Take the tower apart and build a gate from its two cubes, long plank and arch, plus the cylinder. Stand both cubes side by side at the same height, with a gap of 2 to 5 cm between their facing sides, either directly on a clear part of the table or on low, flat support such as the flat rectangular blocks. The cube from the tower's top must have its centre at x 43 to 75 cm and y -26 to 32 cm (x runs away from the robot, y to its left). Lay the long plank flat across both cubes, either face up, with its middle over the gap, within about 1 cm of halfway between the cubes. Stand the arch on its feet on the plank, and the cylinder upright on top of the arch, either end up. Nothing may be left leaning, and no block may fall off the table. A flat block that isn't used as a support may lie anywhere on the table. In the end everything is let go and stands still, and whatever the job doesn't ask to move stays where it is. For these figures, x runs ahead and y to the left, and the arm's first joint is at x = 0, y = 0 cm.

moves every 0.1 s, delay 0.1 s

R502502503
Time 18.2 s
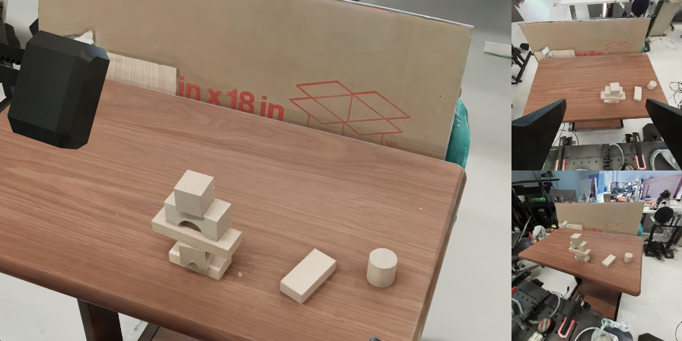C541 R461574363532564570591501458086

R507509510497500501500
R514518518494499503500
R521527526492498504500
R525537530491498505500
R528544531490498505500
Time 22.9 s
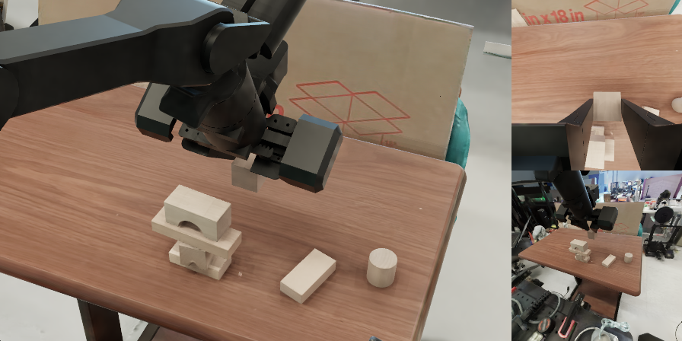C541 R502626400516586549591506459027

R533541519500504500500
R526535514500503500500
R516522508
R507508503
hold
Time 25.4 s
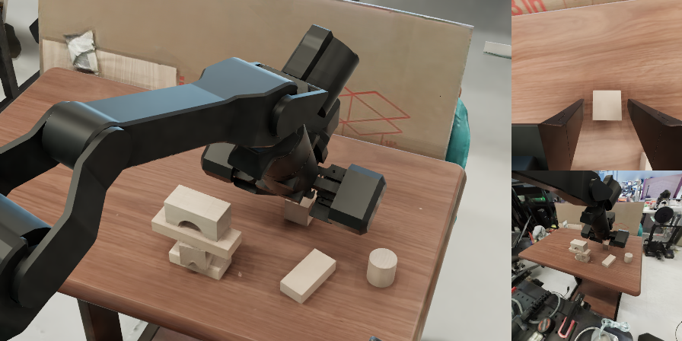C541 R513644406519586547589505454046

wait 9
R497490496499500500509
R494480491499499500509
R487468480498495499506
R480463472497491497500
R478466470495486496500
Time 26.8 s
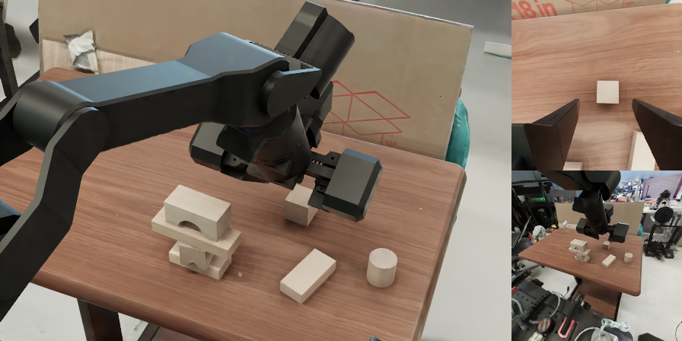C541 R508632399517587546591503460057

R480472473494483495500
R483478476495483495500
R483483478495485496500
R488488483496486497500
R490492487496486497500
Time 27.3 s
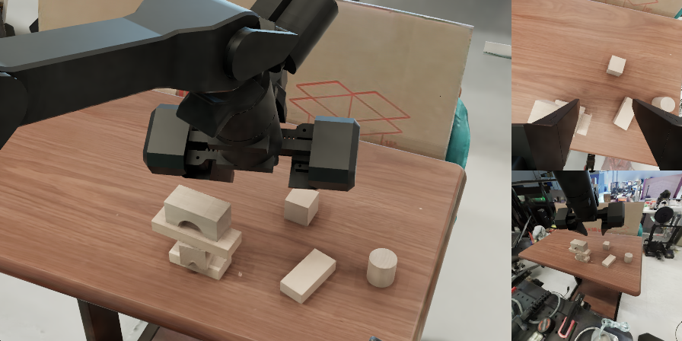C541 R500621388511589543599495486057

R491496489496485497500
R491498489496485496500
R493503490497486497500
R495507491498487497500
R497507494499491498500
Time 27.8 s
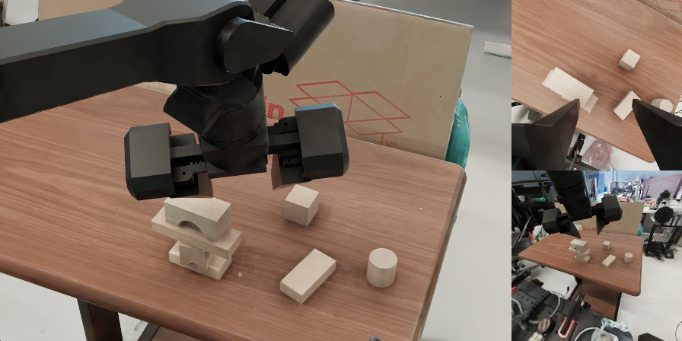C541 R496621383504591541599490512057

R498506497498490498500
R498507498498488498500
R499507498498485497500
R499507498498485497500
R500506499498485497500
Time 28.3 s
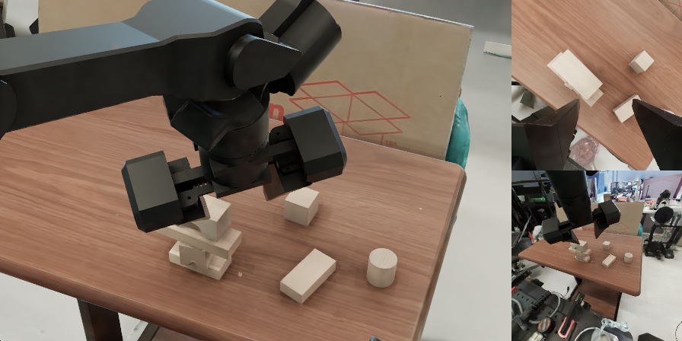C541 R495624381499592539593487533057

R500505499498485497500
R500504499499486498500
R500504500499486498500
R500505500499485498500
R500505500500485497500
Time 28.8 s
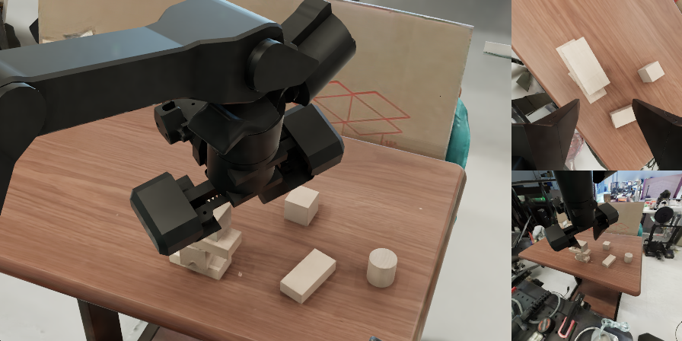C541 R495626381492593536581485556057

R500505499500485498500
R499506499500486498500
R500503500500491499500
R500503500500490499500
R501503500501487498500
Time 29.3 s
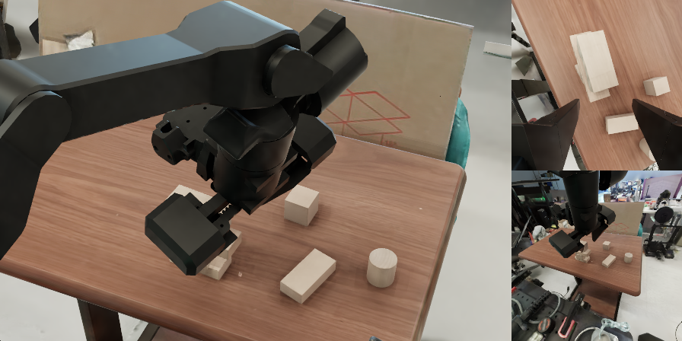C541 R494628381486593534565483574057

R500503500501489498500
R500503500501488498500
R500504500501485498500
R499503499501488499500
R500504500500494499500
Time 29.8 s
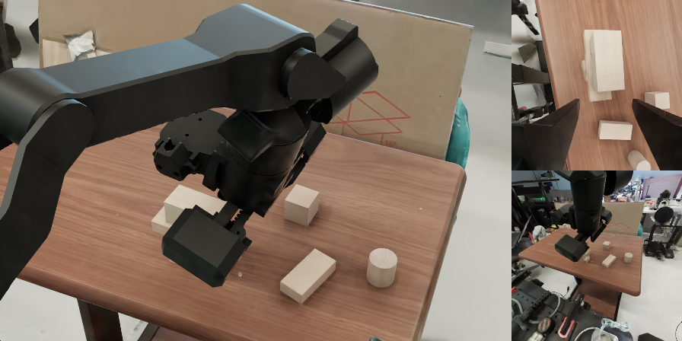C541 R494630381481592533548479585057

R501504500500497500500
R500505500500496500500
R501504499500497500500
R500503500
hold
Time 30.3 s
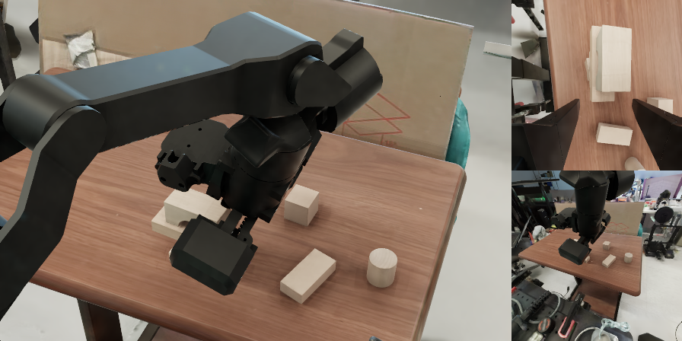C541 R494631381480592532544479587056

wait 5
R499504501
R499507501501500501500
R498509502
R499510502
R499507501
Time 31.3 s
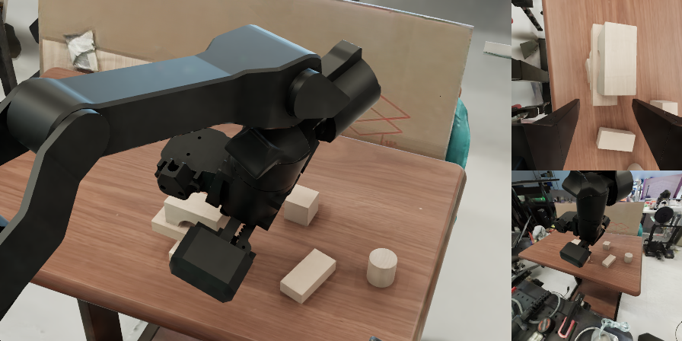C541 R494635381479592533544479587056

R499505501
R500502500500500500468
R501500500500500500468
R501500500500500500482
hold
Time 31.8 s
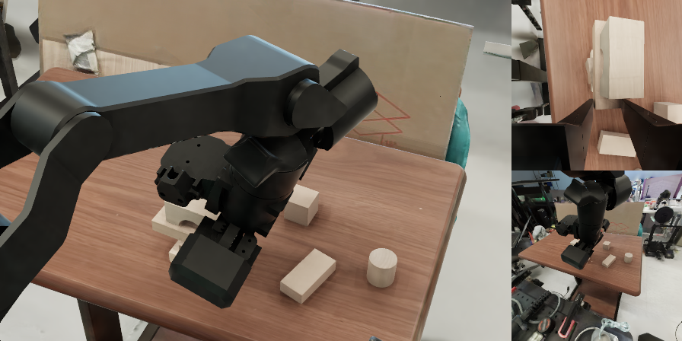C541 R493636382478592533544479587028

hold
hold
R500497500500500500506
R500494500
R500487500
R500481500
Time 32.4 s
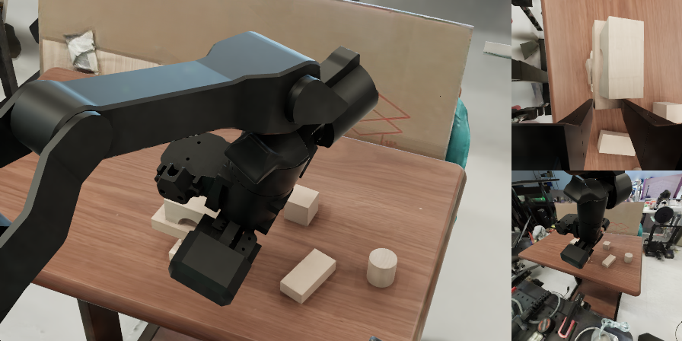C541 R493634382478592533544479587028

R500480500
R500481500
R500488500
R500496500
hold
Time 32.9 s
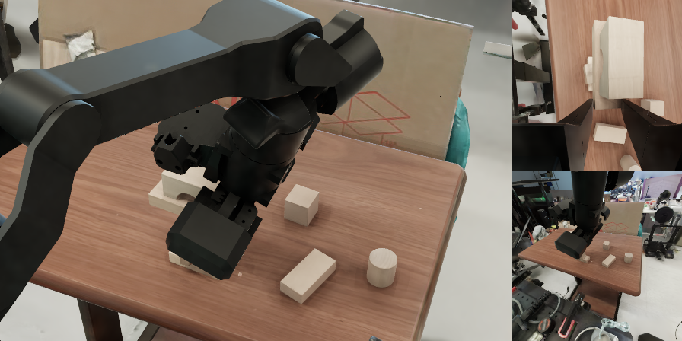C541 R493627382478592533544479587028

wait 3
R504502504500508500500
R507504508500516501500
R510506510501520501500
R509506510501520501500
R510505511501519500500
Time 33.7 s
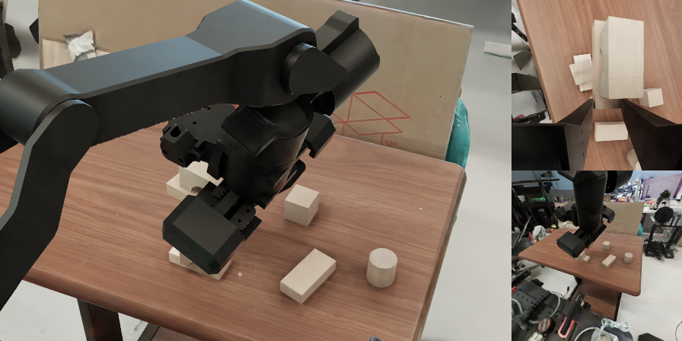C541 R497630385487592537564479574028

R510505511500520500500
R510505510500520500500
R509506509500519501500
R505504506500511501500
R505504505500511500500
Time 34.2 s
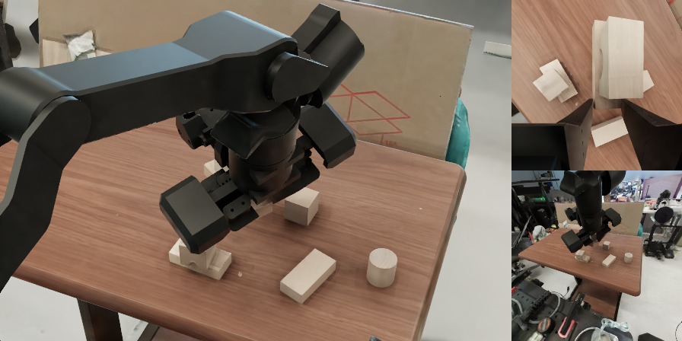C541 R501632390499592539584479550028

R506503507501513500500
R505504507500512501500
R505503504500514501500
R504502504500517500500
R505503503501520500500
